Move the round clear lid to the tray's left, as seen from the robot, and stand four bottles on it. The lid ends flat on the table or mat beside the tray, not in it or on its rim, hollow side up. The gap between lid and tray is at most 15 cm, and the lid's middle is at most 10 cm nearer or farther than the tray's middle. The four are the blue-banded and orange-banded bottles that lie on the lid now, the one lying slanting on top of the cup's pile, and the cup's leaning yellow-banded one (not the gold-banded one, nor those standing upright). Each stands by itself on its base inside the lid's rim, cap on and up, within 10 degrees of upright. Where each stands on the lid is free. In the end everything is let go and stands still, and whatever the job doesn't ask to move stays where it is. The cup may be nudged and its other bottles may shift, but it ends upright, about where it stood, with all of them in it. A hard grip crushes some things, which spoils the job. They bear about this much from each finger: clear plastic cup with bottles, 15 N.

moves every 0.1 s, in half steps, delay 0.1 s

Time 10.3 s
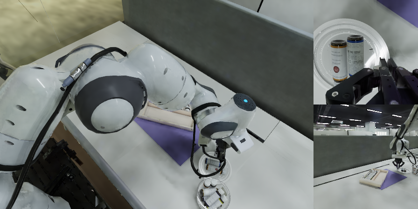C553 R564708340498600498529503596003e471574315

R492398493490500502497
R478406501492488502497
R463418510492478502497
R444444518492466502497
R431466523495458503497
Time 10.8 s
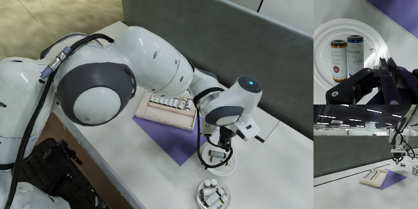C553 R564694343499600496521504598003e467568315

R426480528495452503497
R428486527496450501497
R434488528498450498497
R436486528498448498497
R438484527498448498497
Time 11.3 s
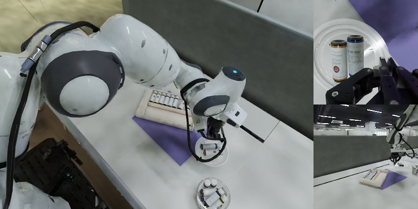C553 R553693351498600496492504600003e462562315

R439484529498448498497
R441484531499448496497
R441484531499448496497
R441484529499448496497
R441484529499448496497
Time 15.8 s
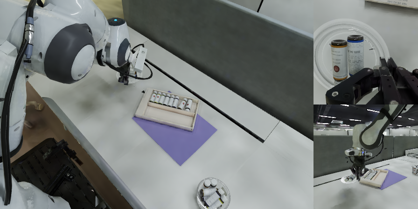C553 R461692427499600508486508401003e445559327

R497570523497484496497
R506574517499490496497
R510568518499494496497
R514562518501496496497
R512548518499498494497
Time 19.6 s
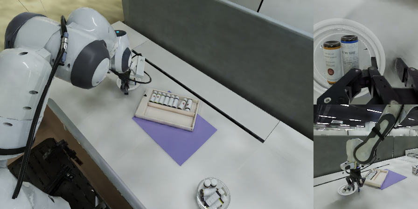C553 R460710431500600499495499400030e447573338

R502412500500500492500
R502388500499500486500
R502390500494500471470
R500402498491500457470
R500422498491502449473
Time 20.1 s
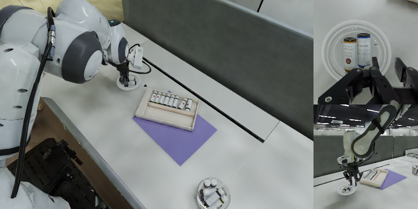C553 R461699436508600502495503400022e443568337

R502438502491502445482
R509450502492504444492
R518454507492504444500
R523458514494504444500
R524460519494504444500
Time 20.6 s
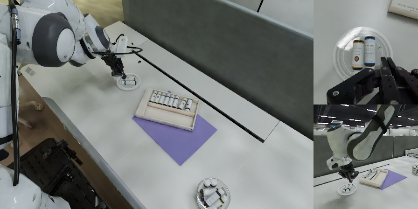C553 R459692439541591500497501400000e428565341

R524468526494506442500
R522480528496506442500
R520506528496506450500
R520524527497506458500
R523526520497506468500
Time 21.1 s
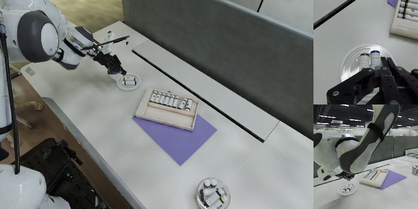C553 R459689442569573499498500400000e416570346

R526524515498506480500
R524516509498506488500
R524508505498506492500
R523502503499506494500
R518502500499506494500
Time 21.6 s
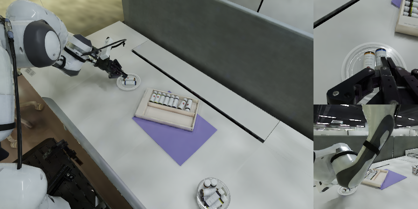C553 R460696445575566498497500400000e413579351

R516504501499506494500
R514504499499504494500
R514504499499504494500
R514498499499504496500
R515492501499504496500
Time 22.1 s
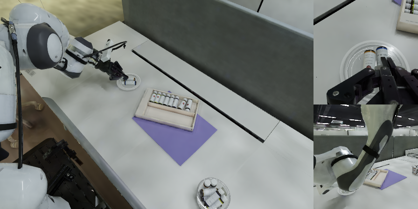C553 R460700444576566498497500400000e413581352

R515488501
R513486501
R513486501
R512486500
R512488500
R507492496
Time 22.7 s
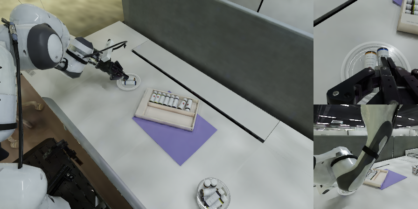C553 R461699445576565498497501400000e413582352

R504496497
hold
hold
hold
hold
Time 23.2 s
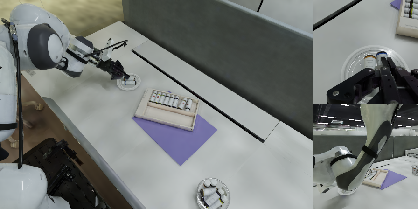C553 R462698445577564497495500400000e413582353

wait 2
R500510508
R501516516
R502522520
R504522518
R502522512
R502522508
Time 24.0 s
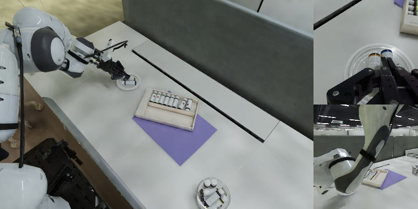C553 R463701447577564497495501400000e413585354

R501518504
R500516500
R499516496
R499514494
R499512496
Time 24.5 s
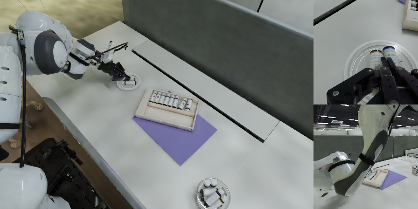C553 R463703447577563497495501400000e413588355

R499512496
R499512496
R499512496
R499512496
R499512496
R499512496
R499512496
R499512496498500502540
R499512496498500502540
R497512496498500502540
R497514496498498502535
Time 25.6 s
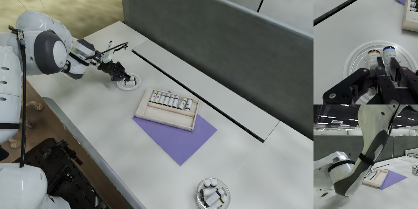C553 R463703447578563496495501400016e413588355

R497514496499498504526
R497514496499498504518
R496512499499498504509
R496510499
R494510499
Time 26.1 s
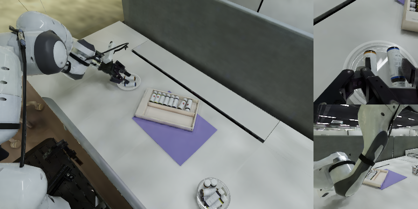C553 R463704447578563496495500400047e413588355

R494510499
R494510499
R494510499
R494510499
R496510499
R495510503
R495510507
R495500507
R495490507
R494482509
R494472509
R489472517
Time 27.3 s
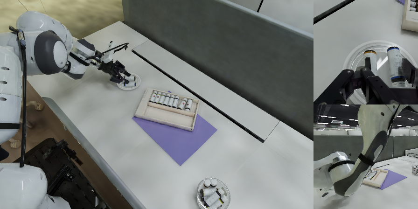C553 R463703447577564496495499400047e413588355

R486470521502500502500
R485470524
R487472525502502498485
R490476522500502498485
R492480522499502496488
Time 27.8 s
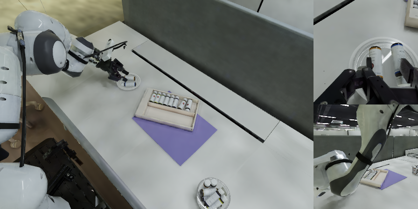C553 R460702450576565497496500400039e412589355

R492482520
R497482515499504496500
R499480513499504496500
R502478508499504496500
R506476507
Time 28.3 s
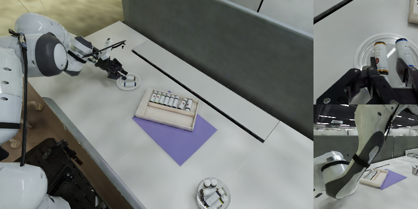C553 R458703452575566497495500400032e411591356

R505476505
R505476503
R503480504
R500486502
R500492500
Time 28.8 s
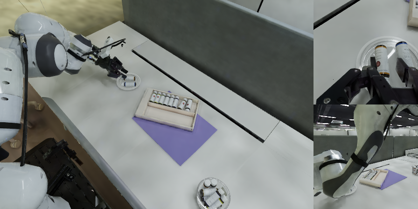C553 R459701453576564495494500400032e411592356

hold
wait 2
R502512502
R505524503500498498500
R505526505
R506530507
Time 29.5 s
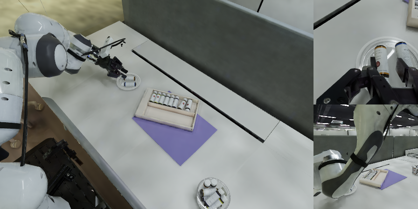C553 R459701452576564495494499400032e411592356

R504528509
R504522509
R504520511
R504518511
R504518507
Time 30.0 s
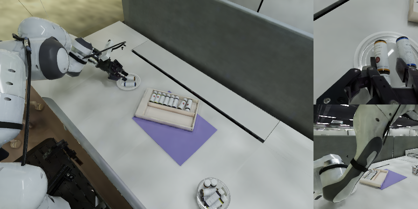C553 R459705452576564494494498400032e411595356

R503518504
R503516504
R501512506
R502508508505498497500
R502506510505498497500
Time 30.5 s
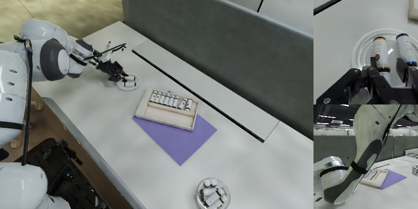C553 R459707451576564493494497400032e411597357

R502504510505498497500
R502504510506498499500
R504504509506498499500
R504502507
R503500504
hold
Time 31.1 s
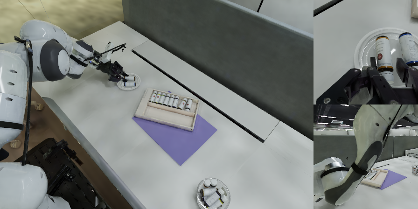C553 R459708452577564495495499400032e411597357

hold
hold
hold
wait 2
R500500498500500500468
R500500498500500500468
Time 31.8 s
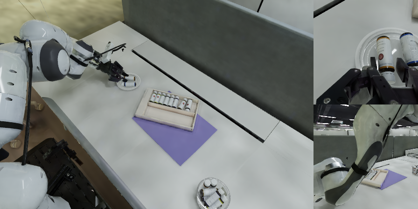C553 R459708452577564496495500400031e411597357

R500500498500500500471
R500500498500500500477
R500500498500500500477
R500500498500500500478
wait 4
R500488498
R500476498
R500454498
R500434498
R503418495503504514490
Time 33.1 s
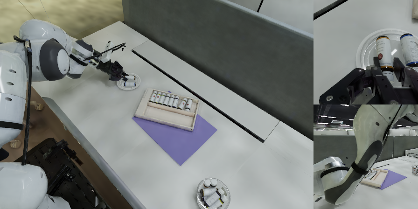C553 R459707453577564497495501400023e411596356

R506408491503506526490
R507420486507510542490
R508436482507510554490
R507452482508510558490
R504462481508508560490
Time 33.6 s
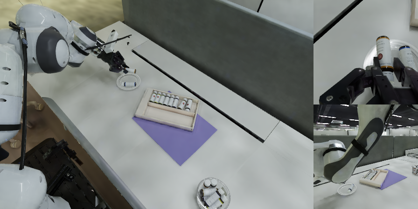C553 R461694455566575498489507401023e417584353

R499470484510508559490
R493472485510508559490
R491474488510506559490
R492472491512506557490
R492472493514506556490
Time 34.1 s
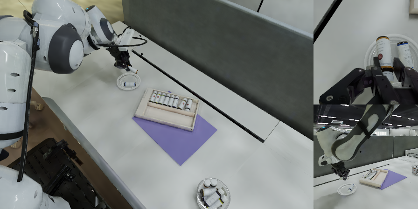C553 R464691454536593501477510403023e430576347

R493472495514506556490
R493470495514504556490
R493468497516504556490
R494468501516504558490
R495468503518504558490
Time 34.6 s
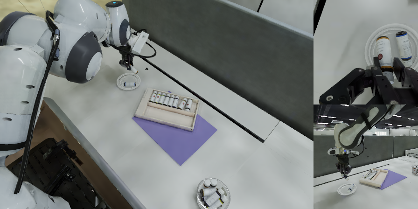C553 R465688453504600508466509406023e443574341

R495472507520506557490
R494476511520506557490
R495480513520506557490
R495480515520504557490
R495482517522504559490
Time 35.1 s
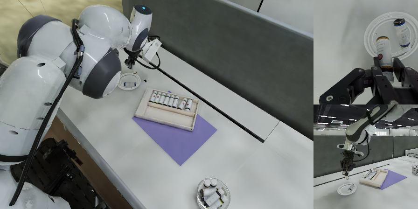C553 R466685452474595519456505410023e455576334

R498482521523504561490
R501498522521504553490
R503512524520502545490
R499510525517498533490
R493508526513496524490
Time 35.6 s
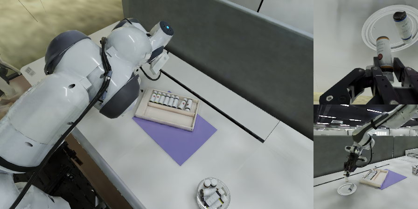C553 R467688452451583528449499414023e466584330

R493502524512494516490
R493496524511494512490
R494492522510494510490
R498492521510494510490
R498492521510494508490
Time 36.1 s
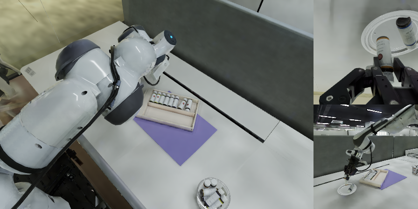C553 R467694452447580530448498415023e468590330

R498494521510494508490
R498494521510494508490
R498490521509494506490
R500484520509494506490
R500480520511494506490
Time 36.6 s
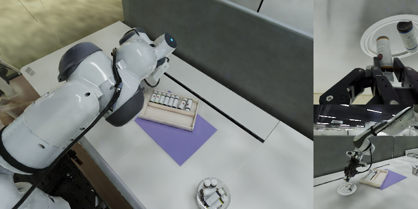C553 R466697452446579530448497415023e468592331

R502478520511494506490
R502478520509494506490
R502478520509494506490
R499482516507494505490
R498488511505496505490
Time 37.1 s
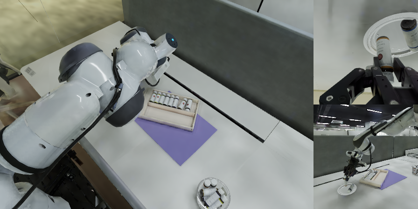C553 R467695454445578531449499414023e468593331

R497494505
hold
hold
hold
hold
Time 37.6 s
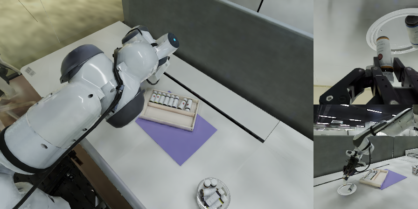C553 R466694455443576532451500413023e468595331

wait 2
R500510502
R499518504499500496490
R499524506
R501522506
R505524505
R509524502
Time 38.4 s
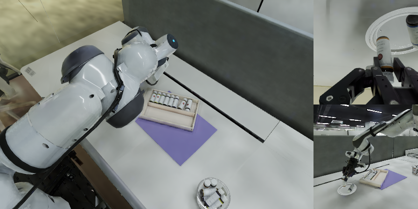C553 R465696456442575532451499413023e468596332

R511524502
R511524502
R510524500499500494490
R509524496499500494490
R509520496499502494490
